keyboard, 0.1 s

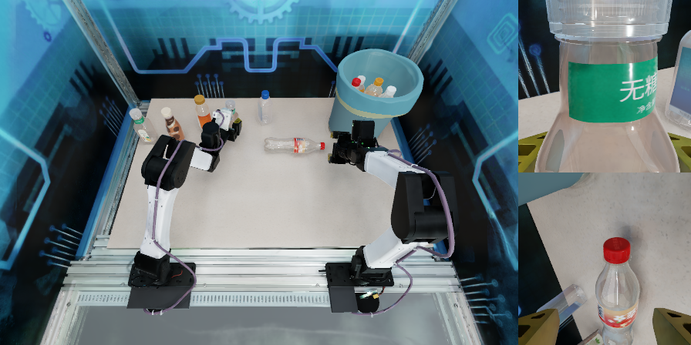R 262 746 546, -23 70 68, -7 68 -73, 58. L -120 769 699, 29 14 95, 95 5 -30, 56. Camera 852, 0 86 50, 100 1 0

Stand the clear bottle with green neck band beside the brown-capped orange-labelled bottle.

L> d1 f11 x41
